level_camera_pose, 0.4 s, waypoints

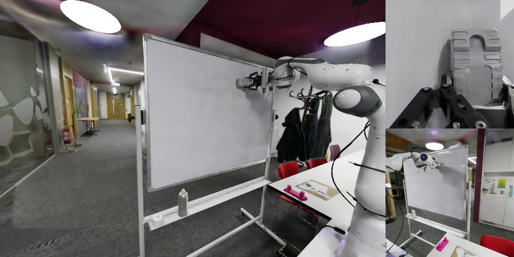R 404 -218 1107, -77 6 64, -3 -100 5, 56. Camera 639, 1 14 99, 100 -4 0
R601446527423506564497400505056

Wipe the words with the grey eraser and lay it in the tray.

R603445529423503564498400503016
